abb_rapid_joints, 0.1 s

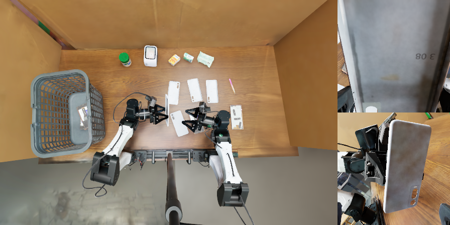R joints 0 59 26 9 -74 21, 233 -87 246, 26 96 -10, 68 -25 -69, 94. L joints -12 81 34 18 69 -24, 260 27 204, 9 -98 -17, -63 -19 76, 81. Camera 141 1 1019, 15 0 -99, 0 -100 0
T_ROB_R: MoveAbsJ [-0.2,58.6,25.9,9.2,-74.5,21.2], vmax, fine, tool0;
T_ROB_R: g_MoveTo 94.0;
T_ROB_L: MoveAbsJ [-12.3,80.9,33.7,17.6,69.2,-23.6], vmax, fine, tool0;
T_ROB_L: g_MoveTo 81.0;

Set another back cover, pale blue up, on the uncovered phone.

T_ROB_R: MoveAbsJ [4.0,65.8,26.0,24.3,-81.2,37.7], vmax, fine, tool0;
T_ROB_R: g_MoveTo 95.0;
T_ROB_L: MoveAbsJ [-16.2,77.5,29.1,32.4,77.2,-39.5], vmax, fine, tool0;
T_ROB_L: g_MoveTo 76.5;
